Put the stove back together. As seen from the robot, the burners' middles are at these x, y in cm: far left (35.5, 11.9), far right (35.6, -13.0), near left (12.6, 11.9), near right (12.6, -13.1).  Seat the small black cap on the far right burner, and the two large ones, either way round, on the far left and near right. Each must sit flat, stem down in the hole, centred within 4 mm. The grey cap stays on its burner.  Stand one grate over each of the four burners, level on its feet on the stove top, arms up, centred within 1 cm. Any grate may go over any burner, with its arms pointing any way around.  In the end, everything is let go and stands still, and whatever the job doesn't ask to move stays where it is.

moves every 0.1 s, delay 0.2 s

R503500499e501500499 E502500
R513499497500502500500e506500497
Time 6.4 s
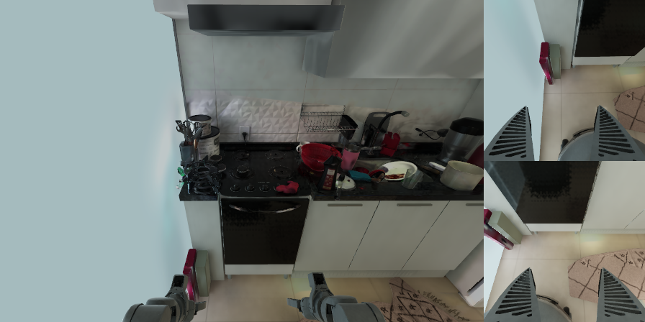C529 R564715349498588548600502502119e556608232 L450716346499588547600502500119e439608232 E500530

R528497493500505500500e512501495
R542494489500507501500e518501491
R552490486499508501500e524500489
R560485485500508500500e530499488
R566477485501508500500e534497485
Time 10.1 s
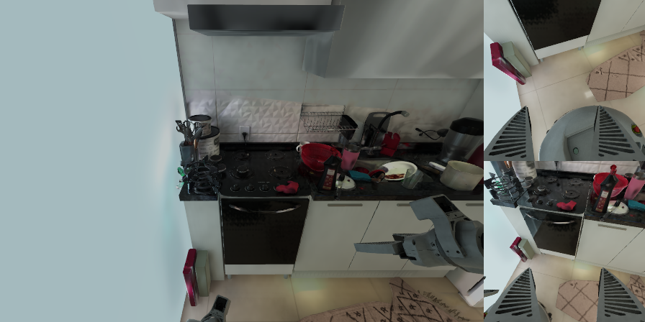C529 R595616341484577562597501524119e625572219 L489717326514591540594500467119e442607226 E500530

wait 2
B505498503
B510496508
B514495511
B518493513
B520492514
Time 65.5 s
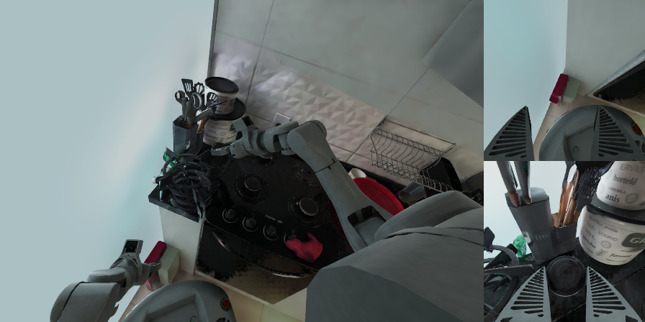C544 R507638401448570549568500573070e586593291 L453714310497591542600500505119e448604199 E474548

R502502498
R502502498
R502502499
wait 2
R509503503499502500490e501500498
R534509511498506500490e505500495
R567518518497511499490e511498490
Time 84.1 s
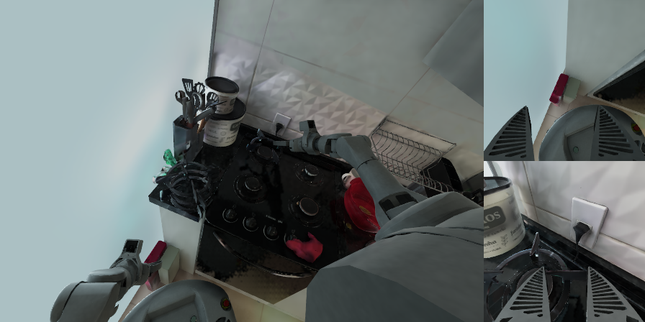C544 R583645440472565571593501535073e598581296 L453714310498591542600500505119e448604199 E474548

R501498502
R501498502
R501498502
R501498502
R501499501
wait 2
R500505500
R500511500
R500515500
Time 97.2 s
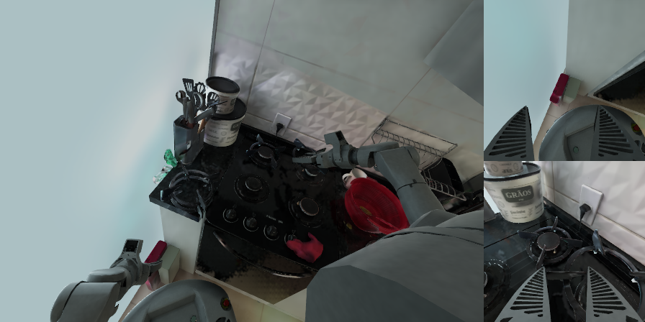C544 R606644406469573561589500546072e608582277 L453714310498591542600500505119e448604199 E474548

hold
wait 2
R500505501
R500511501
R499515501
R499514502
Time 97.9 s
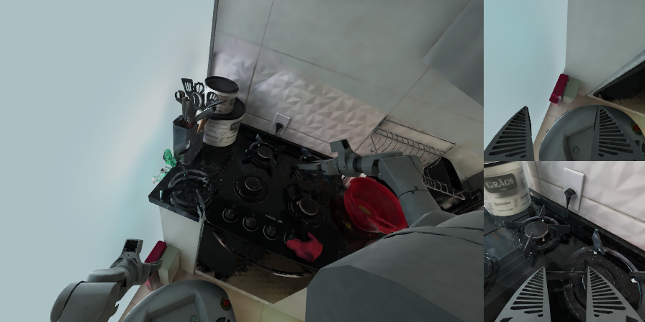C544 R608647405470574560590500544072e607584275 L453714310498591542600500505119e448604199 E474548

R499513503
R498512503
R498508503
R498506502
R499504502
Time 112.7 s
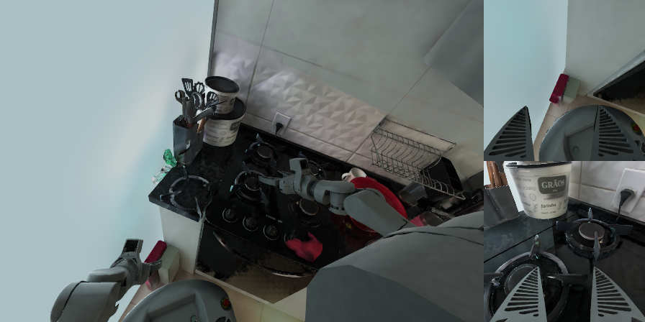C544 R565655389466564569589500545091e615577252 L453714310498591542600500505119e448604199 E474548

R499502499
R499495499
R500488500
R502485500
R502487498
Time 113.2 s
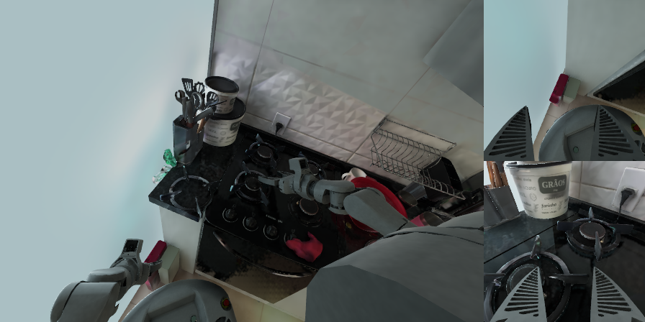C544 R564653389466564568589500545091e615577252 L453714310498591542600500505119e448604199 E474548

R502489498
R501492498
R501494499
R502496499
R502499499
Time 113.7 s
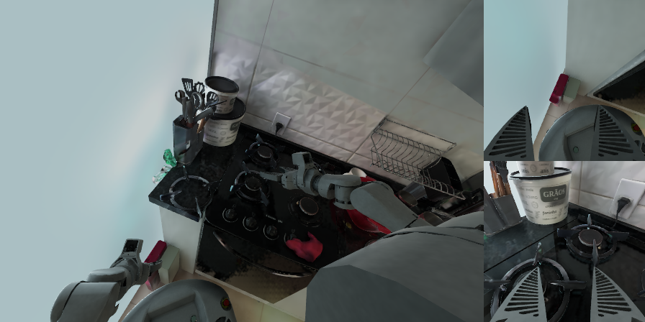C544 R564647389466564568589500545091e616575251 L453714310498591542600500505119e448604199 E474548

R502501499
R502501499
hold
hold
hold
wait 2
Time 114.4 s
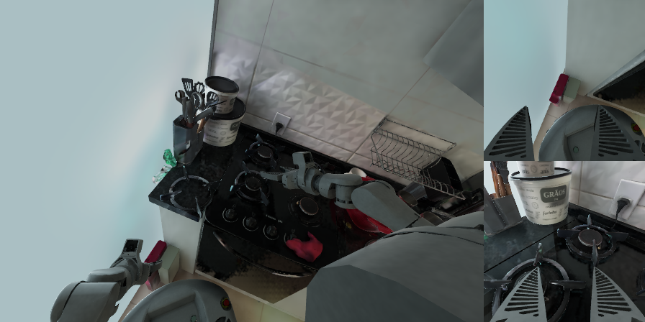C544 R564647389466565568589500545091e615577251 L453714310498591542600500505119e448604199 E474548

R493501499e497504499
R473505495501500500500e487516496
R442504492503499501500e474531495
R415490496506498503500e460541497
R396468502509497506500e450546503
R391444508512497507500e444543508
R399427511514498508500e444537512
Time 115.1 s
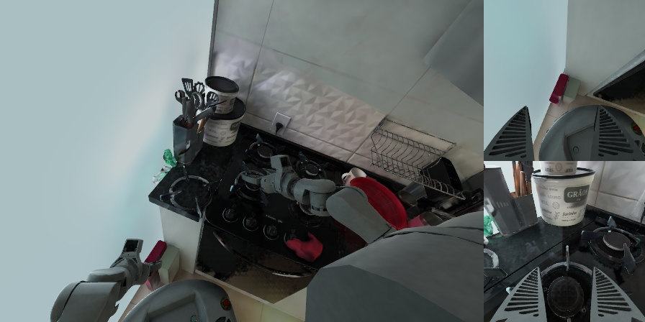C544 R534647384463560571588499547091e603588250 L453714310498591542600500505119e448604199 E474548

R420425510514499508500e452527512
R450445507510500506500e468516509
R479473505504500503500e485507506
R495491503
R499497501
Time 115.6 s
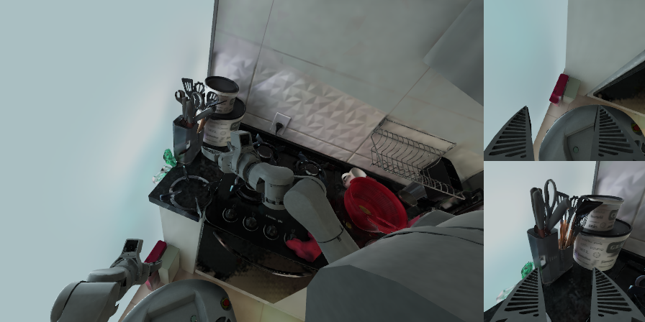C544 R501621386457544579587499549091e584601253 L453714310498591542600500505119e448604199 E474548

R498498501
R498498500
R498498500
R498499500
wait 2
R497508496499500499500e496501497
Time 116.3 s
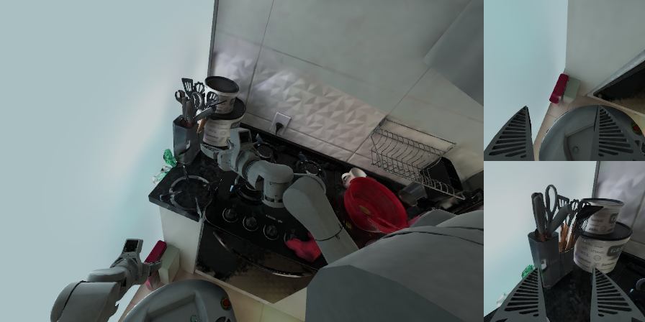C544 R501620387457543579587499548091e582601253 L453714310498591542600500505119e448604199 E474548

R489526484495502498500e486504489
R479546469491503497500e473506479
R468555456489503496500e463506472
R458552447489502496500e457503468
R451541442490501496500e454499468
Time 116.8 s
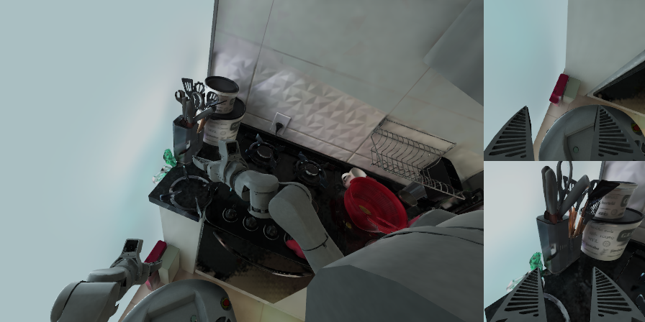C544 R492636375460553575588500547091e573602247 L453714310498591542600500505119e448604199 E474548

R452525446492501496500e457496472
R461512457494500497500e466494478
R476503475497500498500e478495487
R491501491e491498494
hold
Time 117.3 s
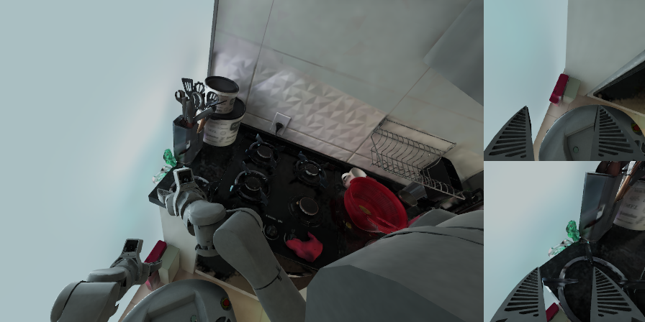C544 R470648351464565567588501547091e557602235 L453714310498591542600500505119e448604199 E474548

R502500502
R502500501
R502500501
hold
hold
hold
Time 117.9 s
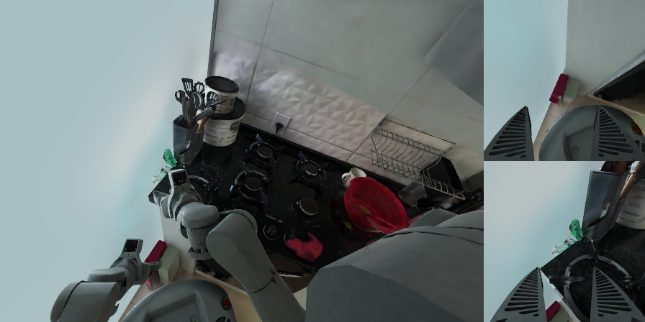C544 R470648350465565567589500546091e555601234 L453714310498591542600500505119e448604199 E474548

R499506501
R499512502
R498514503
R497513503500499501500
R498511504
R500508504
R499506502
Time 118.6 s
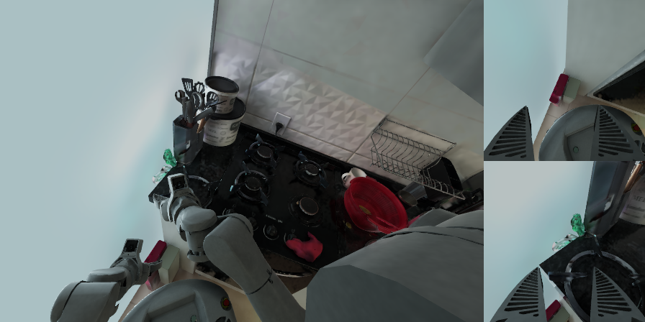C544 R469655351464565567588500547091e556602234 L453714310498591542600500505119e448604199 E474548

R500503502
hold
hold
hold
hold
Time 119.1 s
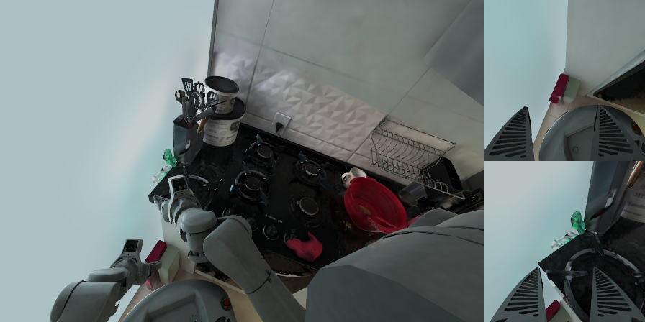C544 R469656351464565567588500547091e557602235 L453714310498591542600500505119e448604199 E474548

R500500500501500500464
R499500500500500500464
R500500499500500500481
R500500499500500500481
R500500499500500500481
R500497499
R500494499
R500489500
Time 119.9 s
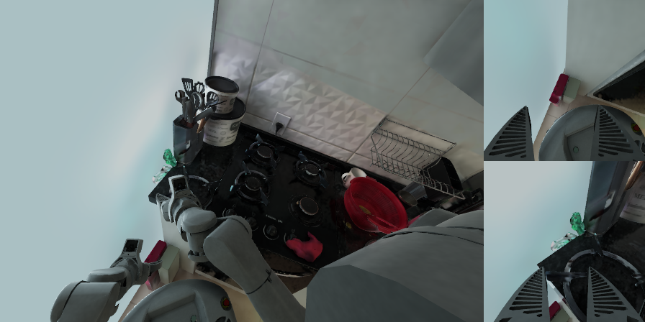C544 R469656352464565567588500547075e557602235 L453714310498591542600500505119e448604199 E474548

R499485500
R499483501
R498482502
R498482502
R499484502
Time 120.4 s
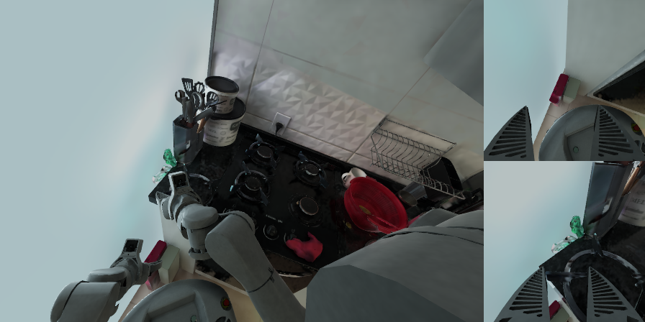C544 R470650351464565567588500547075e555602235 L453714310498591542600500505119e448604199 E474548

R498490502
R498494502
R499496501
R499497501
R499497501
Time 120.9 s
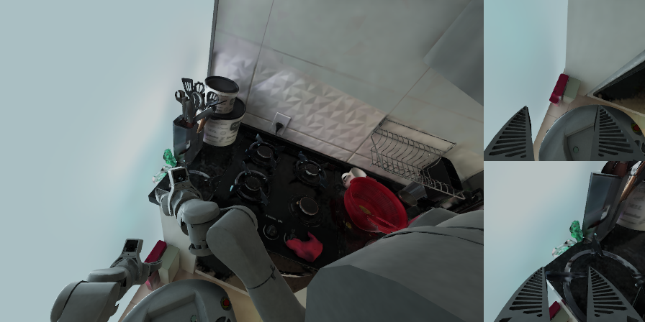C544 R470647351464565567588500547075e554602235 L453714310498591542600500505119e448604199 E474548

R499498501
R499498501
R499498501
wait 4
R500494500
R500488500
R500488500
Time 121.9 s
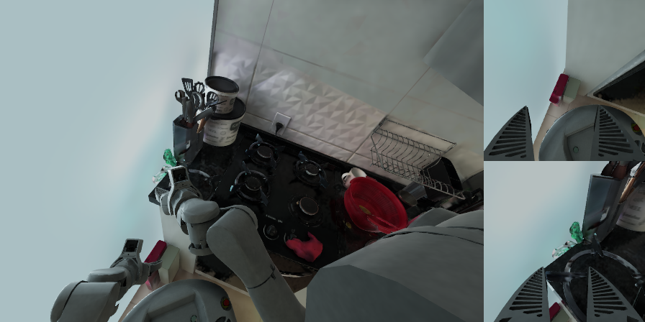C544 R469646352464564567588500547075e553602235 L453714310498591542600500505119e448604199 E474548

R499494500
hold
hold
hold
hold
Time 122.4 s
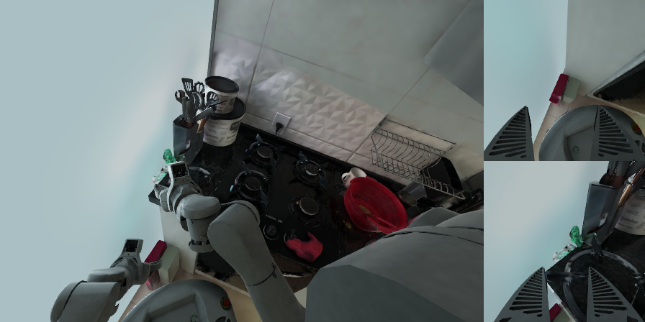C544 R469642352464564567588500547075e552602235 L453714310498591542600500505119e448604199 E474548

R505501502e502500500
R518500509500502501490e506500498
R537498518500504503490e511499495
R553495523500505504490e516497491
R564489525502506504490e520496489
R572483524504505503490e524495487
R574476519505503501490e526493485
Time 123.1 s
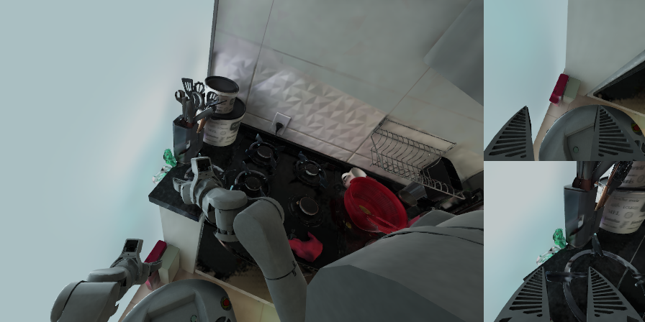C544 R489639362465562570591505541075e558601233 L453714310498591542600500505119e448604199 E474548

R572471513506502499490e527492486
R562470506507500497490e526491485
R549472501506499496490e524490486
R537477499504498496490e519492490
R521485498503498498490e512495494
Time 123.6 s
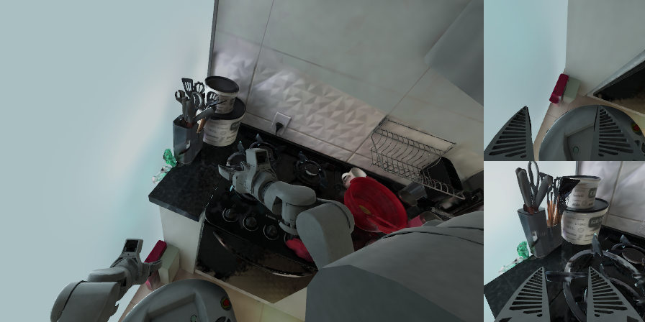C544 R523625369468554578592499538075e568598228 L453714310498591542600500505119e448604199 E474548

R509495497e506496495
R503499499
R502499500
R502499501
R502499501
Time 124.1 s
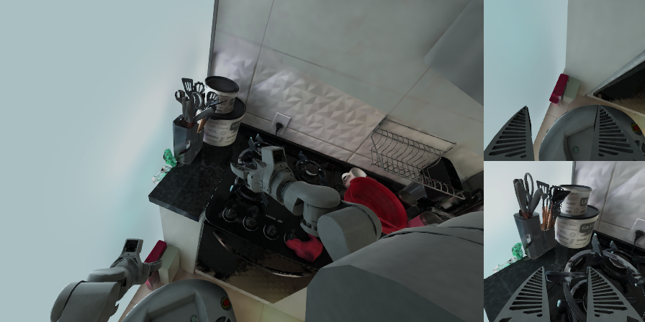C544 R527622368468553578592497540075e572596226 L453714310498591542600500505119e448604199 E474548

R502499501
hold
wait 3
R506506500499500500490e501499500
R523521498496501500490e507495494
R547539494493502500490e513490487
